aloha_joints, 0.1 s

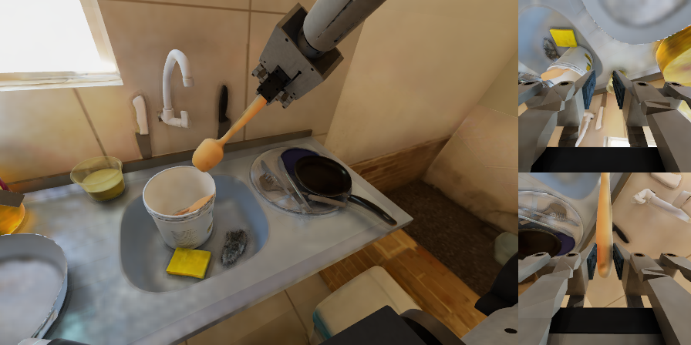R joints 79 99 118 61 -40 54 -85, 536 -208 343, 79 -11 -61, 54 61 59, 20. L joints -85 67 56 -94 29 -53 -5, 512 237 219, 45 -29 -85, 47 88 -5, 23. Base. Head -24 39. Camera 160 -20 484, 69 -35 -63, -39 -92 8
[-1.476, 1.162, 0.977, -1.637, 0.501, -0.928, -0.091, 0.30, 1.370, 1.728, 2.058, 1.071, -0.691, 0.942, -1.475, 0.27, 0.000, 0.000, 0.000, -0.419, 0.682]

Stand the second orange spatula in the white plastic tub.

[-1.476, 1.162, 0.977, -1.637, 0.501, -0.928, -0.091, 0.31, 1.367, 1.822, 2.070, 1.062, -0.756, 0.855, -1.530, 0.00, 0.000, 0.000, 0.000, -0.418, 0.682]
